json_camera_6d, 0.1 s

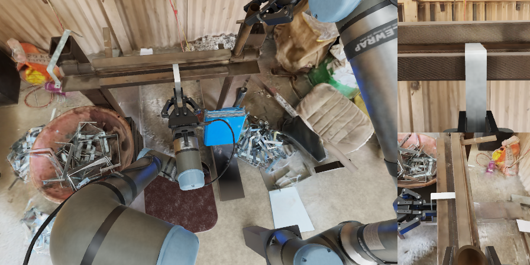R 125 -286 477, -70 18 69, -6 -98 19, 31. L -70 -139 681, -15 -93 32, 99 -12 11, 18. Camera 1286, 6 -34 -94
{"right": {"position": [0.125, -0.286, 0.477], "rotation": [-0.711, -0.091, -0.698, -0.060, -0.980, 0.189], "gripper": 0.031}, "left": {"position": [-0.070, -0.139, 0.681], "rotation": [0.059, -0.333, -0.941, 0.987, -0.124, 0.106], "gripper": 0.018}}

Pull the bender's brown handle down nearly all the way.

{"right": {"position": [0.125, -0.285, 0.477], "rotation": [-0.710, -0.091, -0.699, -0.060, -0.980, 0.188], "gripper": 0.031}, "left": {"position": [-0.071, -0.142, 0.681], "rotation": [0.059, -0.319, -0.946, 0.987, -0.125, 0.104], "gripper": 0.000}}
